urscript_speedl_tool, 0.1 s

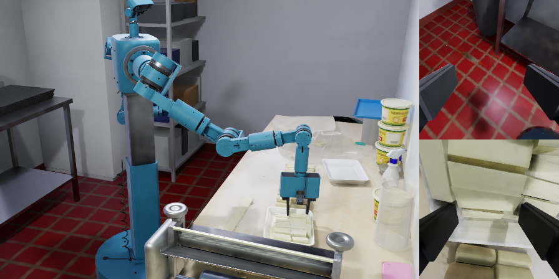R 334 837 1488, 0 100 0, -100 0 6, 64. L -8 947 2659, 67 69 26, 34 1 -94, 72. Base. Head -46 49. Camera 876, 0 34 94, 100 0 0

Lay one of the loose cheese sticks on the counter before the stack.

speedl(in_tool([0.007, 0.003, 0.003, 0.00, 0.00, 0.00]), a=5) # right
rq_move(82) # right
speedl(in_tool([0.000, 0.000, 0.000, 0.00, 0.00, 0.00]), a=5) # left
rq_move(0) # left
set_base([0.000, 0.000, 0.00])
set_head([0.00, 0.00])
